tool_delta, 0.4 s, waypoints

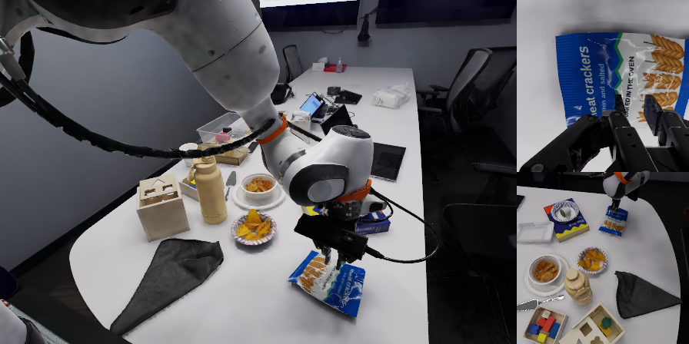R 156 523 421, -1 100 -2, -81 1 59, 25. Camera 620, -3 52 86, 100 6 0

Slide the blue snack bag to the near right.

R500505560500498500501
